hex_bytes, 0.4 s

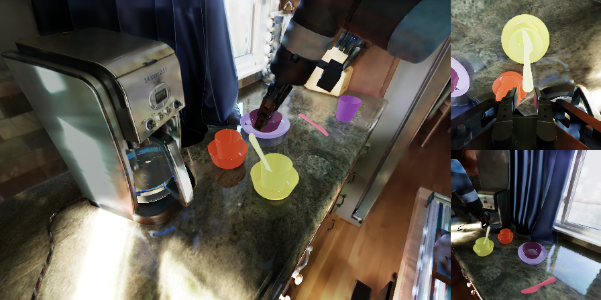R 82 235 425, -30 94 14, -46 -2 -89, 27. Camera 429, -1 60 80, 100 1 0

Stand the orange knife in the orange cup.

7431BB9CD884A2CADEAED
